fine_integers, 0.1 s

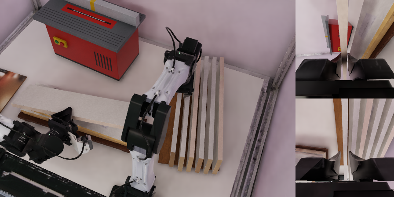R 372 -332 149, 42 7 -90, 17 -99 1, 26. L 167 -13 159, 95 -24 -21, -24 -12 -96, 15. Camera -309 -439 1073, 55 18 -82, 31 -95 0
37181,-33174,14930,-30242,-2625,-6794,2554,16712,-1302,15900,-13790,14837,-13786,1542

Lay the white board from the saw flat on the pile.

37181,-33172,14930,-30244,-2659,-6795,2466,16351,380,11721,-12693,14537,-12945,0
